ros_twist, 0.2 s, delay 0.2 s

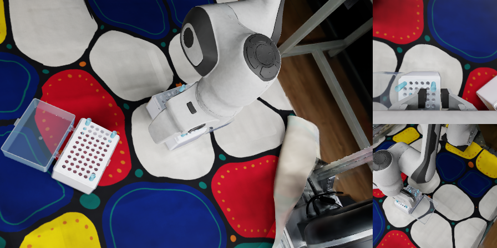R 547 23 83, -1 -1 -100, 12 -99 0, 22. Camera 731 -380 761, -23 50 -83, 39 83 40

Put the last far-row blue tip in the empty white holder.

twist: {linear: {x: -0.001, y: -0.002, z: -0.004}, angular: {x: 0.00, y: 0.00, z: 0.00}}
gripper: {position: 0.021}
